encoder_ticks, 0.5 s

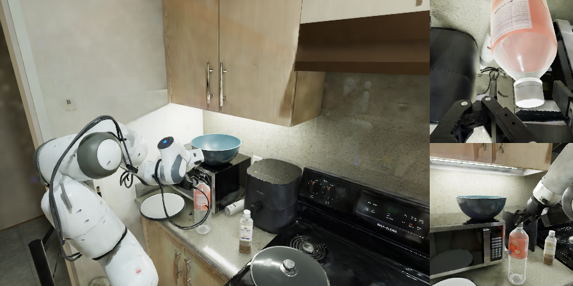R joints -10 -23 33 -151 -2 170 23, 515 195 292, 64 6 -77, -9 100 0, 65. Camera -232 -530 858, 71 61 -33, 65 -76 0
1939,1791,2420,332,2029,3979,2306,65

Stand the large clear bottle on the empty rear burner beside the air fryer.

1930,1795,2428,343,2021,3974,2311,11
